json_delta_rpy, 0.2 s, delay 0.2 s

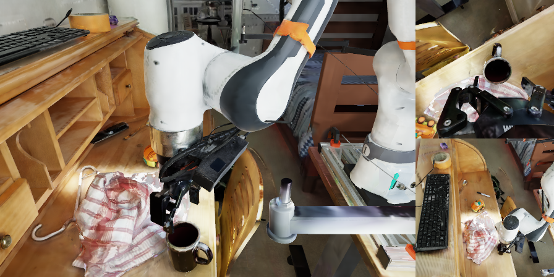R 539 260 133, -1 0 -100, 45 89 0, 88. Camera 469 652 532, 4 -87 -48, -100 -5 0

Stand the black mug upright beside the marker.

{"arm": {"position": {"x": -0.3, "y": 0.9, "z": -25.5}}}
